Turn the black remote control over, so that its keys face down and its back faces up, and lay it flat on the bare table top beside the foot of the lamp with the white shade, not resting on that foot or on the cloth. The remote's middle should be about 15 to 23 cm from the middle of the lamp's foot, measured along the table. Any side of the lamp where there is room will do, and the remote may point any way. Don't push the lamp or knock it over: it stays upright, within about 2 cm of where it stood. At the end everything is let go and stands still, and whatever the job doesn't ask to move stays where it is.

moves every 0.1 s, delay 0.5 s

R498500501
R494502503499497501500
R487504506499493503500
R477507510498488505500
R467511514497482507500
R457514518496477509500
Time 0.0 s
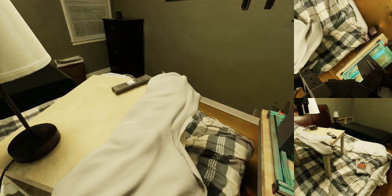C535 R593510389500600500598500521085

R448518522496472511500
R440522524496468513500
R433526526497464515500
R427530527497461518500
R422534527498458520500
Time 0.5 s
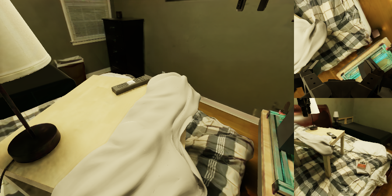C535 R588511391496600498595504530085

R418538526499456522500
R416542525501454523500
R415545523502453525500
R415548520504453526500
R416550517505454527500
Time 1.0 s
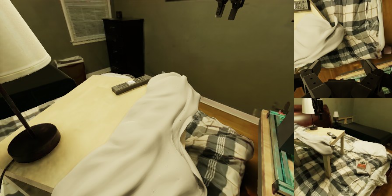C535 R568519400483598490576520562085

R418553513506455528500
R422554509507456529500
R426555506508458529500
R432554502509460529500
R437553499510463529500
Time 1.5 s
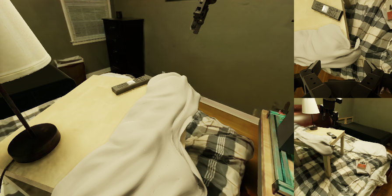C535 R545530407467592480536532588085

R444551497510466528500
R450548494509469526500
R457544493509473524500
R463540492508476521500
R470534492507480518500
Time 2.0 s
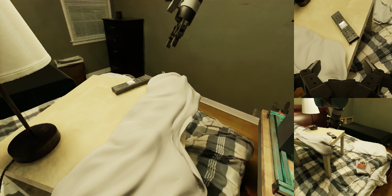C535 R520547410452581467480526594085

R477528493506484515500
R484520494504489511500
R490513495502493507500
R494508496501496504500
R497505497
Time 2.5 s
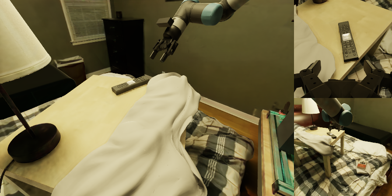C535 R506560409443571459449508585085

R498503498
R499503498
R500502498
R500501499
hold
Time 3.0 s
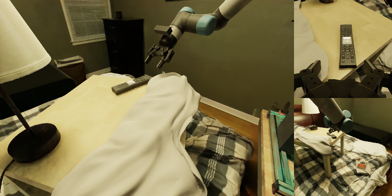C535 R502564408441567456441500581085

hold
hold
R496504499500500500485
R491507499500500500485
R486510499500501500485
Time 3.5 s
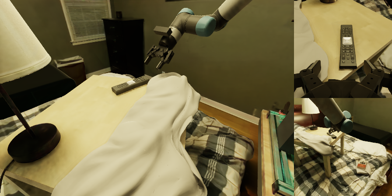C535 R502565407441567455440500580085

R483512499
R481513499
R481513499
R483512499
R486512499
R489513498
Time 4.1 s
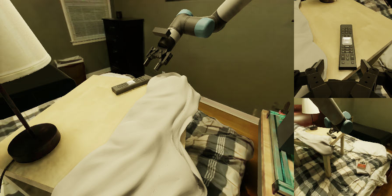C535 R500567407440567455440500580070

R491513498
R493513497
R494512497
R495511497
R495510498
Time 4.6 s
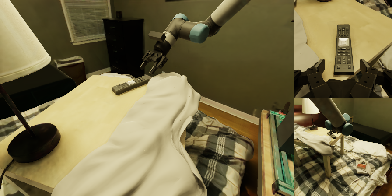C535 R495570406440567456441500580070

R496509498
R496508499
R497507499
R497506499
R497506499
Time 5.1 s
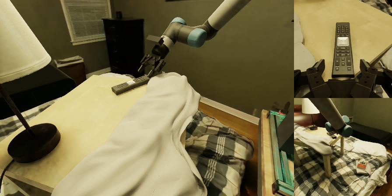C535 R493574405440567456441500580070

R497505499
R497505499
R498504500
R498504500
R498504500
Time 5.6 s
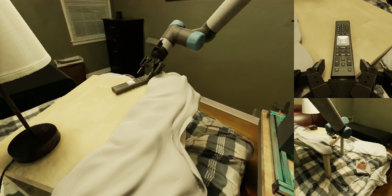C535 R492577405440567456441500580070

R498504500
R498504500
R498504500
R498503500
R498503500
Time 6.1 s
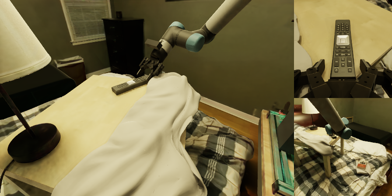C535 R491578404440567456441500580070

R498503500
R498503500
R499503500
R499502500
hold
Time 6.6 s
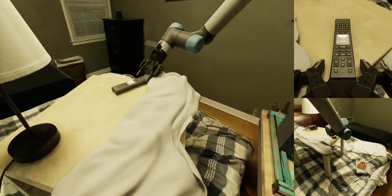C535 R491579404440567456441500580070

hold
hold
hold
R500500501500500500460
R500500501500500500460
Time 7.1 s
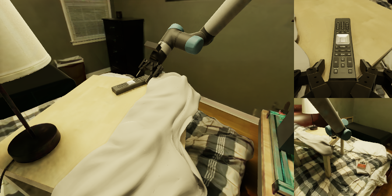C535 R490580403440567456441500580070

R500499500500500500460
hold
R500500500500500500460
R501500500500500500460
R501500500500500500460
R501500500500500500460
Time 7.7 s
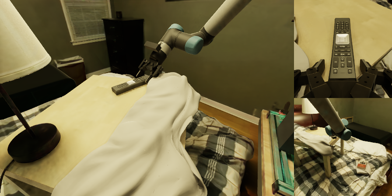C535 R490580404440567456441500580063

R500494500
R500489500
R500483500
R500479500
R500476500
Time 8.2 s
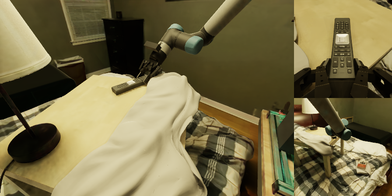C535 R490580404440567456441500580046

R500474501
R500473501
R500473501
R499473501505494504490
R499473501510489508490
R499473501515483511490
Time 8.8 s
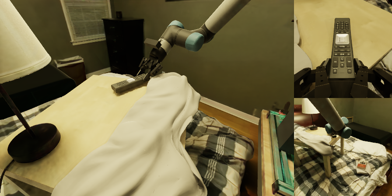C535 R490576403440567456441500580046

R499472501518480514490
R499477501515484511490
R499483501511489508490
R499488501506494505490
R499492501503497503490
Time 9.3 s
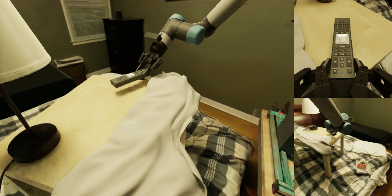C535 R491569403441567455436495577046

R499494501
R499495501
R499496501
R499497501
R499498501
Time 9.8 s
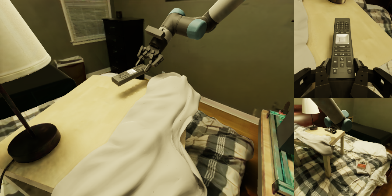C535 R491565403441567455428481567046

hold
hold
hold
hold
hold
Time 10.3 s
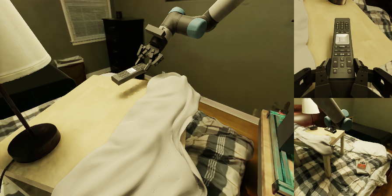C535 R490563403440567455427479566046

R500501500501499500490
R497500500502498501490
R493499499504495504490
R487498498507492506490
R481497497510488509490
R474496495513484512490
R468494493516481516490
R463493491519478519490
R459492489521475521490
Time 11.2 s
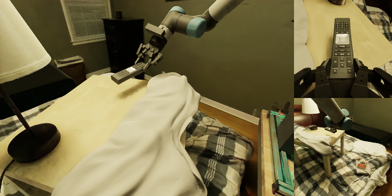C535 R489562404440567456427476564046

R455491487524473523490
R451490485526471525490
R448489482528469527490
R446489479529467529490
R445488475531466531490
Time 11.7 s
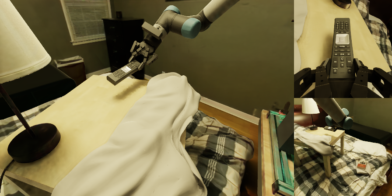C535 R482560403438565455422459547046

R444488472532465533490
R444487469533465534490
R444487466534464535490
R445487463535464536490
R446488460535465537490
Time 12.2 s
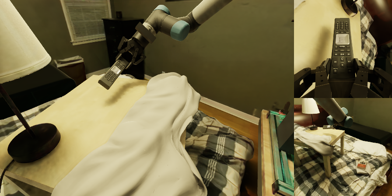C535 R466556399435560453431428504046

R448488457535465537490
R450488455534466538490
R453489454533467537490
R456489453532469537490
R459490452531470536490
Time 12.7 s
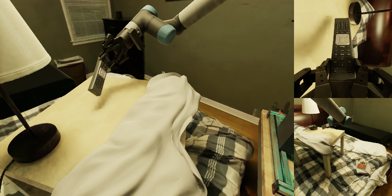C535 R451551391433554449463416460046

R463491452530472535490
R466492453529474534490
R470493454527475533490
R473494456525477531490
R477495459522480528490
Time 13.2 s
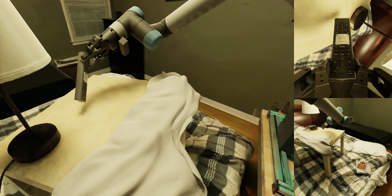C535 R436547378432547443514432428046

R480496462520482525490
R483497467517485522490
R487499471514487519490
R490500476511490515490
R493501482508492511490
